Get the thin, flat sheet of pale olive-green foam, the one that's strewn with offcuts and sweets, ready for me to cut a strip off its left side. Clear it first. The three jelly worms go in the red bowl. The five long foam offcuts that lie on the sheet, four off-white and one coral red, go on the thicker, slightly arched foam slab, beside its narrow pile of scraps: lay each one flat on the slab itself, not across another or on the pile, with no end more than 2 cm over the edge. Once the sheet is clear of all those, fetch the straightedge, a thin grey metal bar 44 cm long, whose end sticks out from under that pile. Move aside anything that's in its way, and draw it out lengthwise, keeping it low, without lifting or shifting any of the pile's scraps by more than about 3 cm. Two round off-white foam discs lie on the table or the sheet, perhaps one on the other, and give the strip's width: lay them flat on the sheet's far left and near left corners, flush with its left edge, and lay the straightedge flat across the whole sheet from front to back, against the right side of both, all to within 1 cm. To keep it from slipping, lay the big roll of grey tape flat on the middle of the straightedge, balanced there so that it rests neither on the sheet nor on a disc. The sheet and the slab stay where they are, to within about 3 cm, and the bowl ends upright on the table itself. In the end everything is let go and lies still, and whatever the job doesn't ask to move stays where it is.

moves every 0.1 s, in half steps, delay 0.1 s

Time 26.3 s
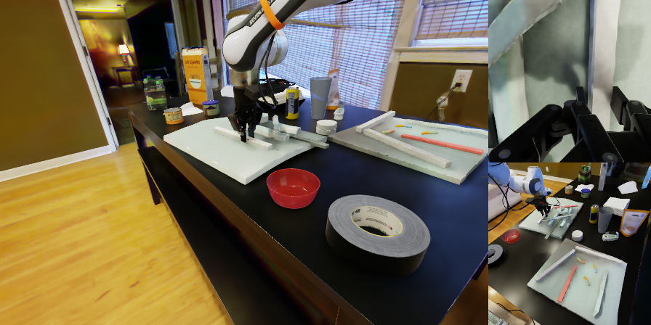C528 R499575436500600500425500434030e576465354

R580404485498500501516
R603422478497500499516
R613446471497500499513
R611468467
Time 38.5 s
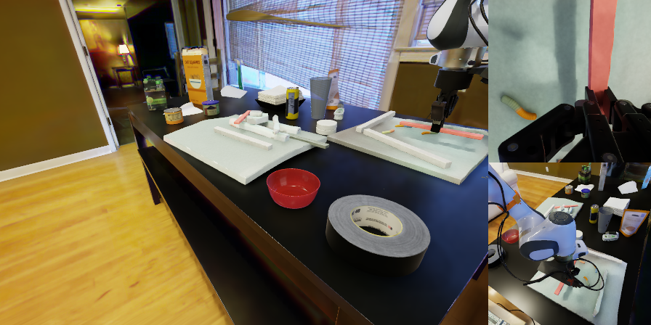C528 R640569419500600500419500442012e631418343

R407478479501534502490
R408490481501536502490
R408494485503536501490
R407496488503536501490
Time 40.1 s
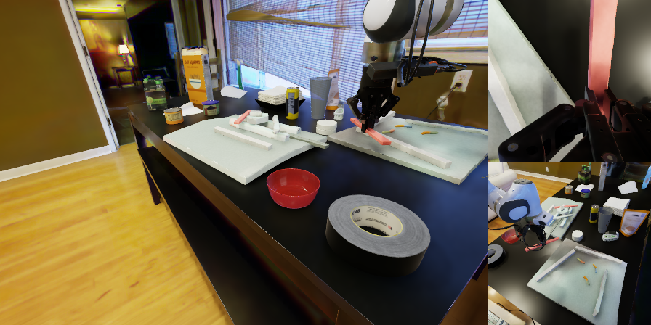C528 R582563408501600501400501503012e608413333

R399510512505536502490
R399516512503536501490
R399518512503536501490
R399520512500538500490
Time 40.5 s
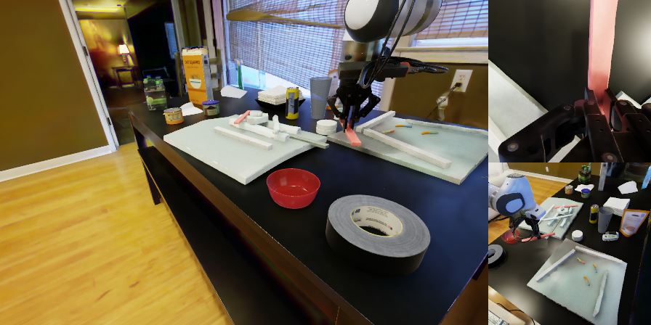C528 R567562406501600503402500520012e602413331

R400520509500536500490
R398520510500536500490
R397522508500536500490
R397522508499536498490
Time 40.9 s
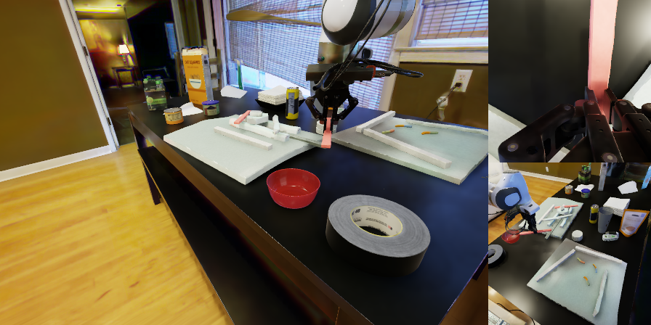C528 R553561405501600504407500536012e596416330

R394524508499536498490
R394524508499538498490
R394524508500538500490
R394528508500536500490
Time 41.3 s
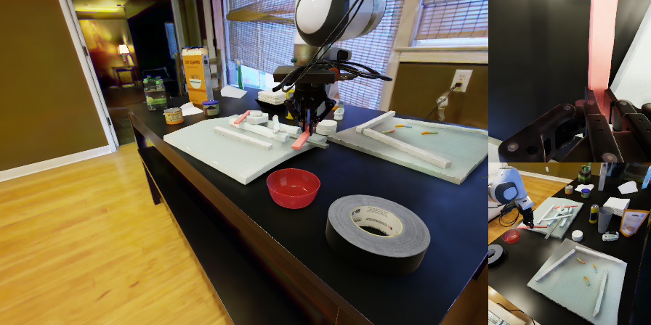C528 R539561403502600504414500551012e589419329

R394530508500536500490
R403534508499532498490
R411538509499530498490
R425540510499524498490
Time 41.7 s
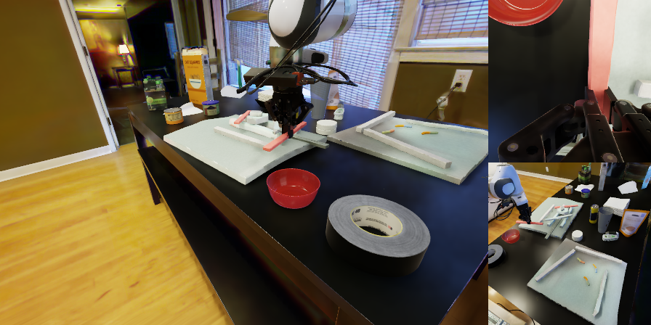C528 R525562402503600504423500564012e582422328

R436542511498522501490
R443552510498520501490
R450556511498516501490
R458554510497514499490
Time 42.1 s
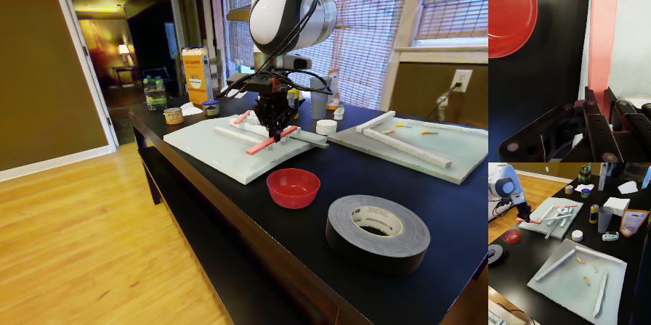C528 R517564401504600504430499571012e577427328

R469556509497510499490
R478554509497506499490
R484552508
R484548508
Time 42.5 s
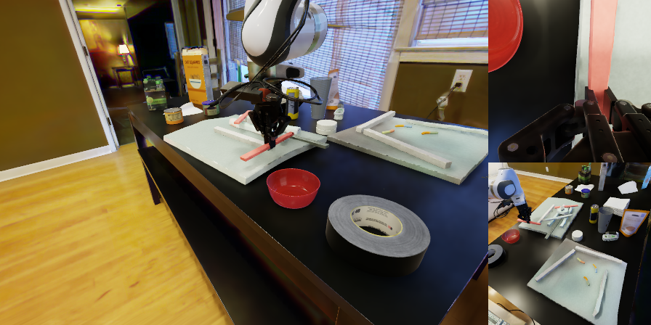C528 R514569402505600504432500574012e573431329

R484546508
R484546508
R484546508
R484544508
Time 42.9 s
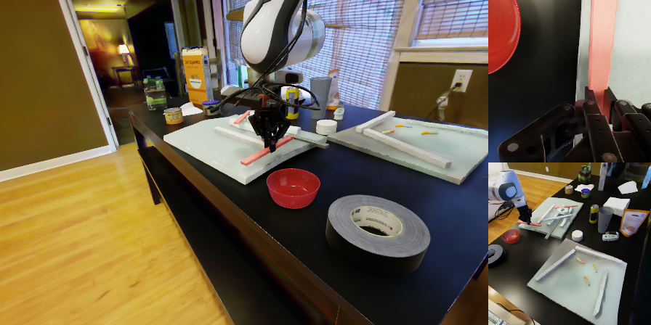C528 R514572402506600503432501574012e572433330

R482538509
R482534509
R482530509500504504490
R481528507500504504490
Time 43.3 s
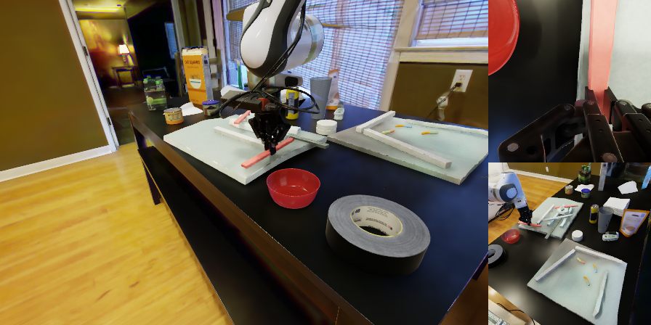C528 R514573402506600503433502574012e571434330

R483528506500504504490
R483528506
R486526507500502504518
R487520506502500504518
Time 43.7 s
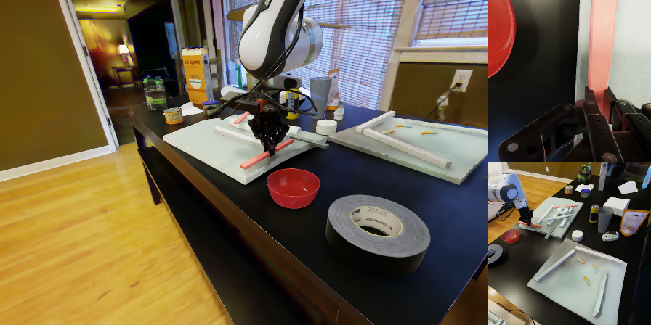C528 R514575402505600503434502575012e571435331

R491512504501500502518
R495504503501498502510
R498496501
R500494500
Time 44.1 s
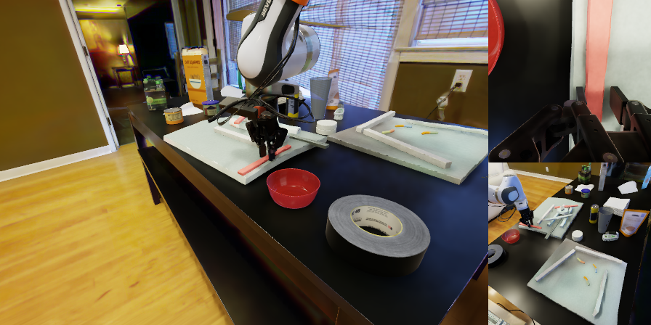C528 R512577403505600504434500575030e569437331

R504494498
R503496496
R503496496
R503496496
R504496498
R504496498
R504494498
R503494496
R503496496
R504496496
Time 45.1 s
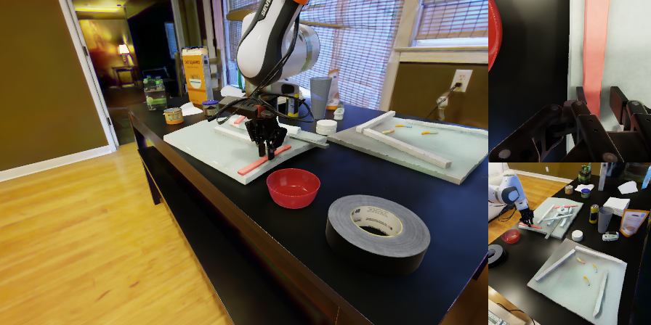C528 R512577403504600504434500575030e569437332

R504498496
R504500496
R504500496
hold
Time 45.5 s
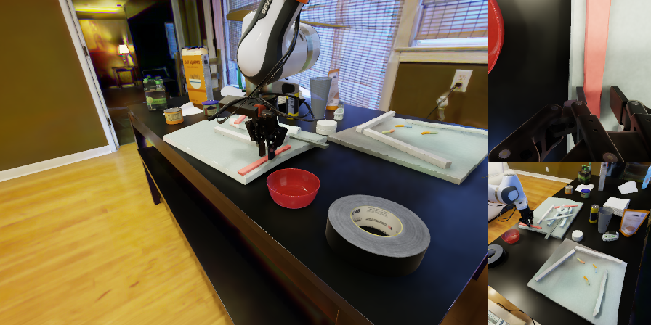C528 R512577403504600504433500575030e570437331

hold
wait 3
R499480503
R499460503
R516424510
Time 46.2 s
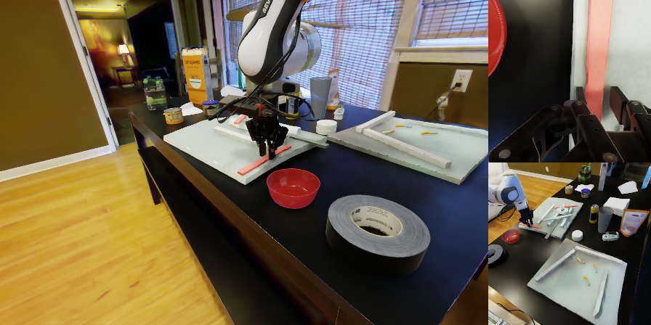C528 R512576403504600504433500575030e570436331

R536396518
R565404528496502497522
R585422536496502496522
R593446539496502496518
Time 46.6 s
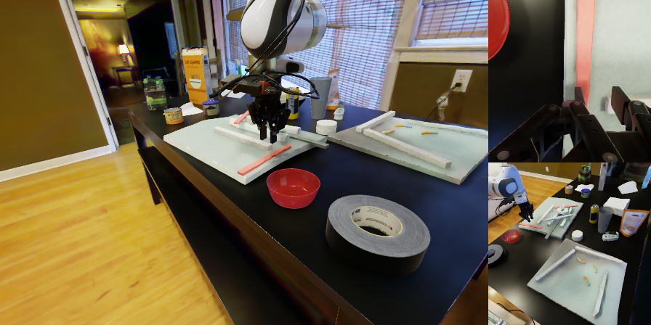C528 R515564407501600505434498575038e575429330

R596470542496500496509
R594484541497500495500
R589492541497500495500
R588494543
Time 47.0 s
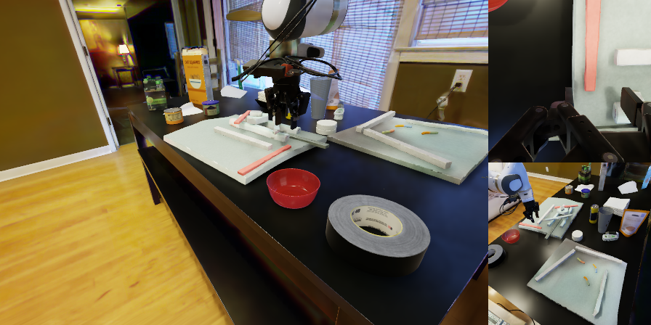C528 R528558414502600504434498575051e582425331

R586496547
R584496548497500499500
R585496550
R583496550
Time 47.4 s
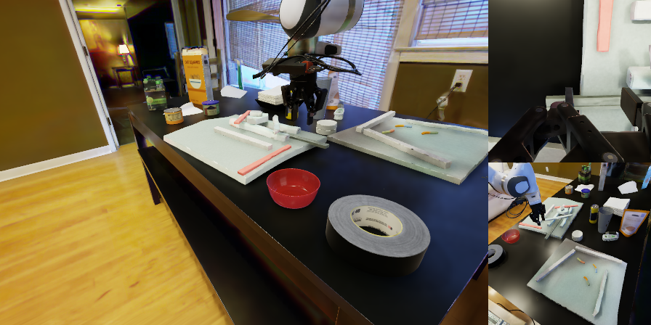C528 R541558421503600503434499575051e586424334

R580496550
R578496550
R578496550498502501500
R577496551
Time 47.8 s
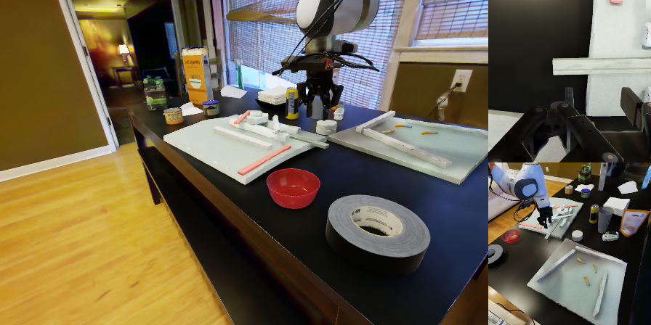C528 R555558428503600503434500575051e590424338

R576496554
R575496557498502501500
R574496559
R575498561
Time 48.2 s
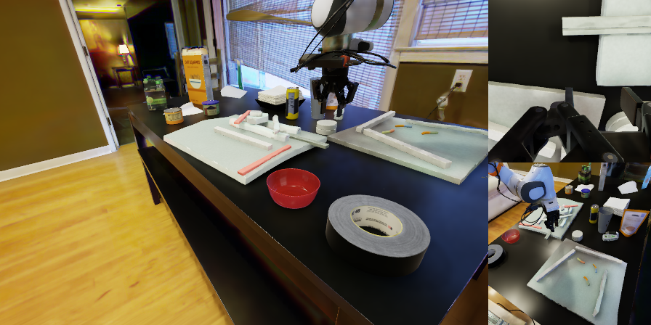C528 R567558435502600503435499576051e595424341

R576502563496502500500
R574504564
R575508566
R573510567496502500500
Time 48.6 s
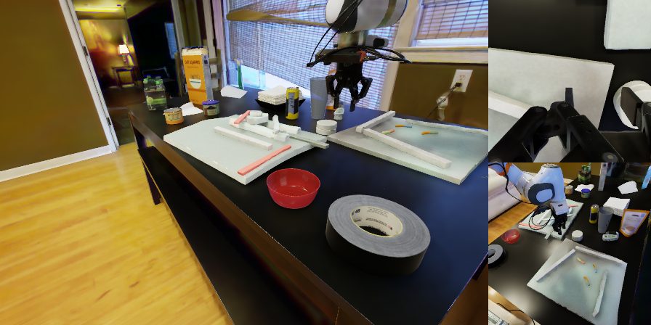C528 R580556442501600503435499576051e599424344

R573514567
R574514568
R574514568
R575514570
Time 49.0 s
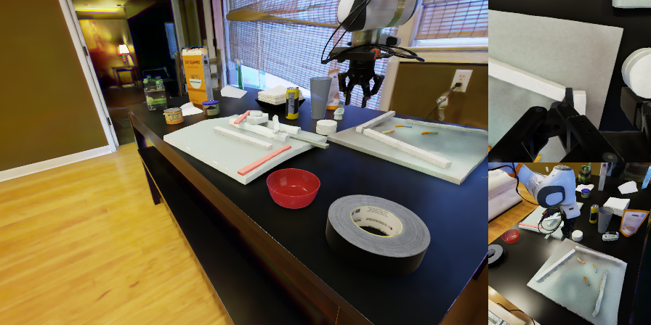C528 R593556450500600503436498577051e603427349

R575516570495502498500
R575518570493502499500
R575520570494502501500
R569528567
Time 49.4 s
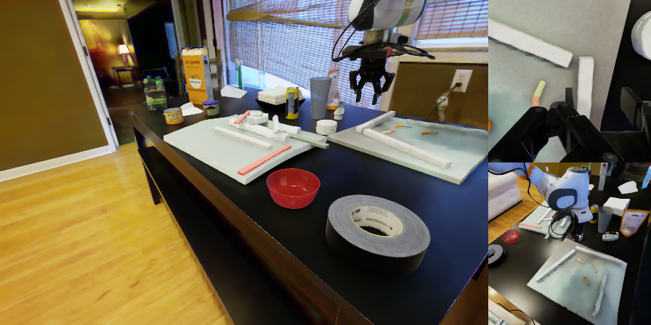C528 R605556458500600502436498577051e607430353

R559534560
R545536551
R531534545
R521530539
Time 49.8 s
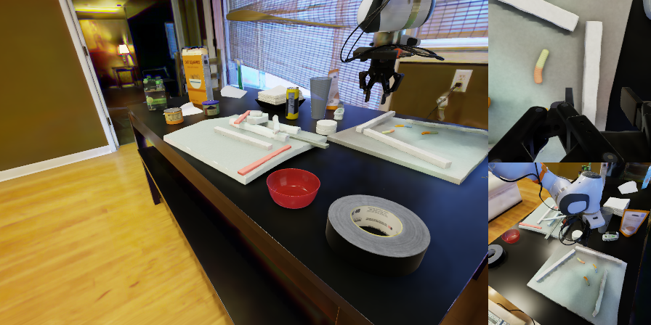C528 R616558464500600502437498578051e611435358

R515526535
R509522527
R504524522
R501528520
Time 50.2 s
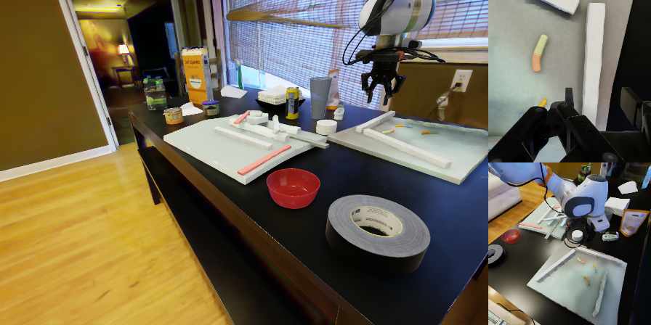C528 R619560467500600502437499577051e612438360

R500532518
R499534516
R499534516
R499528516
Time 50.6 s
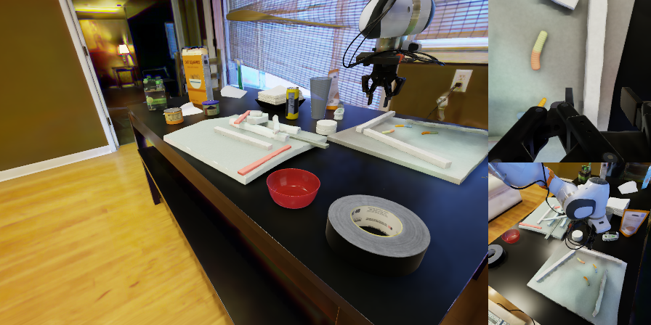C528 R620562468500600502437499577051e612440361

R496522515
R495518516
R494514514
R494514514
